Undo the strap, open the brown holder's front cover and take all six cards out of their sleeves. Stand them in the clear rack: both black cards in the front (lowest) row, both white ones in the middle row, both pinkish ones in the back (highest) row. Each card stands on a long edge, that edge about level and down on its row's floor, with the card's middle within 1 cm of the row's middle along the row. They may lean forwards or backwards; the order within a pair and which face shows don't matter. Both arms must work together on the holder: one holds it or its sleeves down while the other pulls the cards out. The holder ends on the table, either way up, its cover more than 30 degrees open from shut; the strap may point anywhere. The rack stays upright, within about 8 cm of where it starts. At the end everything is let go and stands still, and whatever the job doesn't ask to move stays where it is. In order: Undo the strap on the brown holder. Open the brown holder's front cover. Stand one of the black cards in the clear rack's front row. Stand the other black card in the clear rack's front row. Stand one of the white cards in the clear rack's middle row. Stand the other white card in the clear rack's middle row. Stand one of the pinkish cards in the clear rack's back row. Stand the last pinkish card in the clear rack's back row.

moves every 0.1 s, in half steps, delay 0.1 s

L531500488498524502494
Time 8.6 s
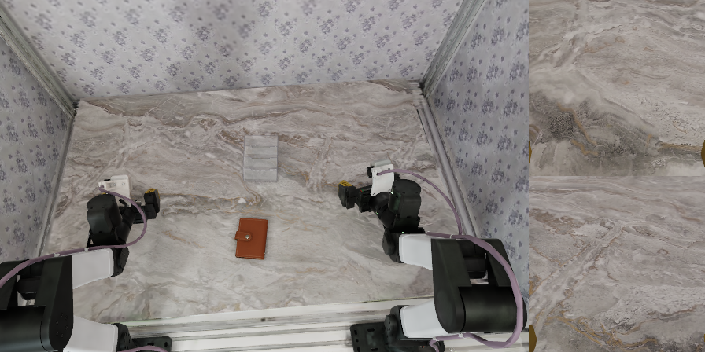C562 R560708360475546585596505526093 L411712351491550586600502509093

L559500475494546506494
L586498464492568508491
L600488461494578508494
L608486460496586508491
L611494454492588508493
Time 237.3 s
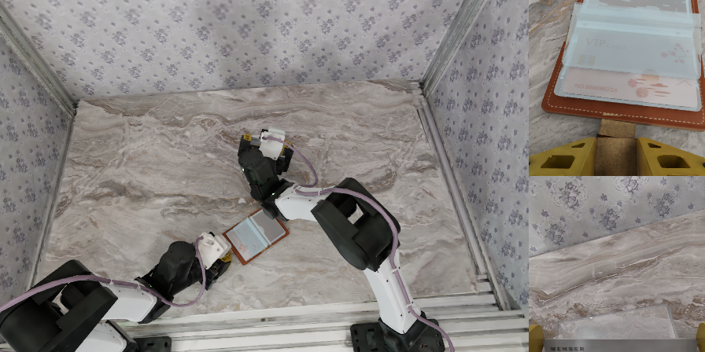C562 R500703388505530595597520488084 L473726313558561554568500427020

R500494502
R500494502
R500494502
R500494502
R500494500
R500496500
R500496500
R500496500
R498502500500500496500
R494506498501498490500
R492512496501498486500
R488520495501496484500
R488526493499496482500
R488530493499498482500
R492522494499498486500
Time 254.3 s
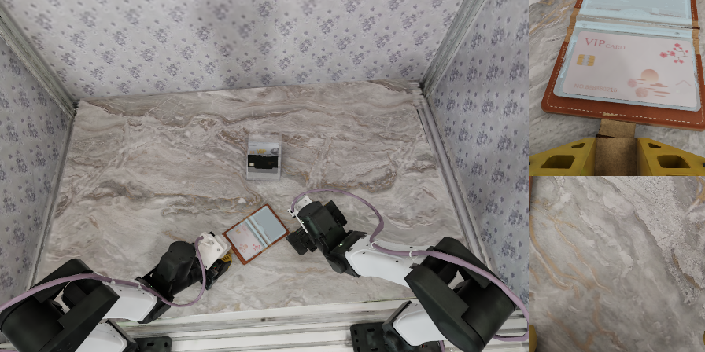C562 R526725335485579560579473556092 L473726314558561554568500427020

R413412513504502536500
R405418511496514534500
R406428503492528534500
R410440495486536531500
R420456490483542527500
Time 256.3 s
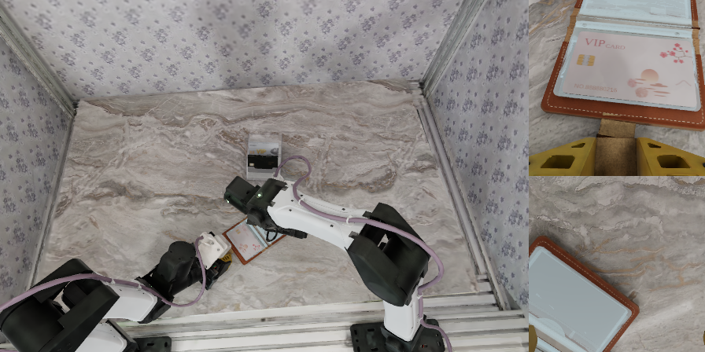C562 R509716332519595525594490468092 L473726314558561554568499427020

R410516467478554539500
R410516467478556537500
R412516467476556537500
R419510470480542533500
R423510470480538531500
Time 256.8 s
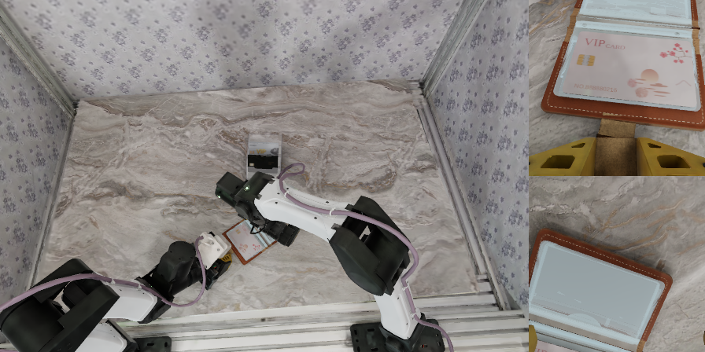C562 R503719330515598514581495442092 L473726314558561554568499427020

R425508470480536531500
R423508474480538531500
R423510474480536531500
R423508474482536529500
R425508474482536529500
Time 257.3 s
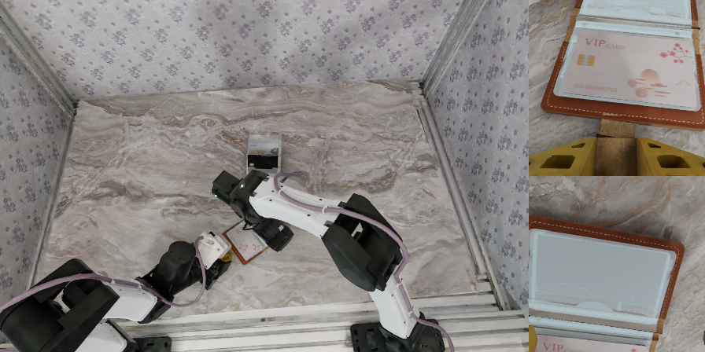C562 R499721328511599506569496428092 L473726314558561554568499427020

R427506476482532529500
R433504476485524527500
R437500481487516523500
R439498483489512523500
R441498485489508521500
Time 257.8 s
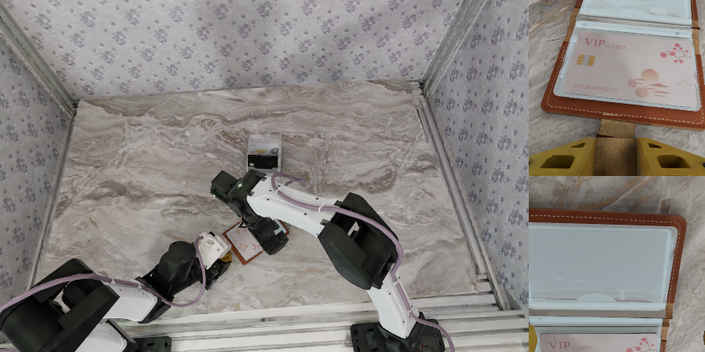C562 R497722327509600502560497420092 L473726314558561554568499427020

R443498483489508521500
R443498483489506521500
R451500483491506520500
R461500486491504516500
R471502488493502512500
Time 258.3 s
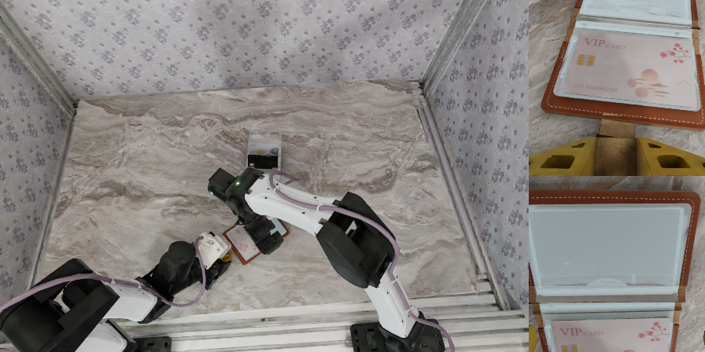C562 R494722327504600499557497418092 L473726314558561554568499427020

R476500493497498510500
R484500495500498506500
R488500497
R492500500
hold
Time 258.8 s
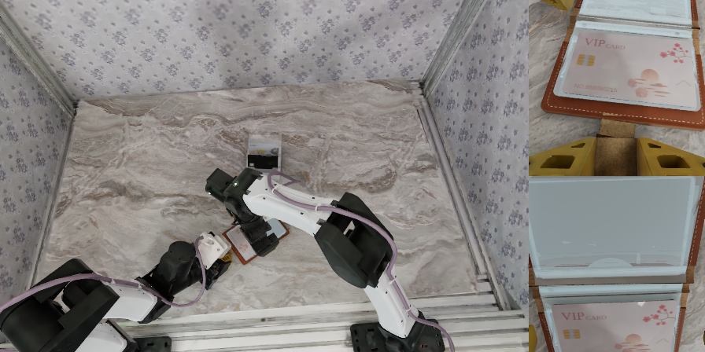C562 R491722326500600497556498417092 L473726314558561554568500427020

hold
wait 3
R504508502
R506516504500498500500
R506516502
R512524503
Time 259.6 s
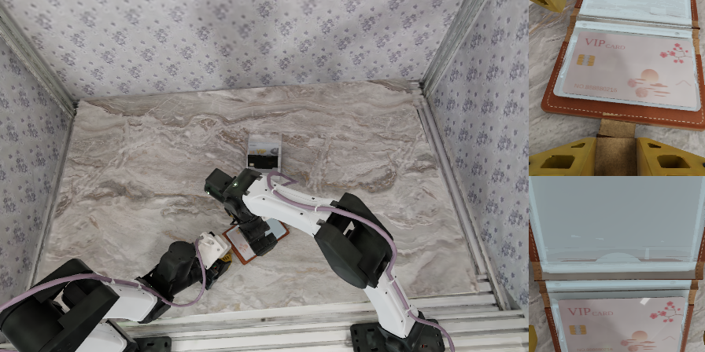C562 R490722326498600498557500418092 L473726314558561554568500427020

R516528501
R516528501496496496500
R516528501
R516528501
R516528499
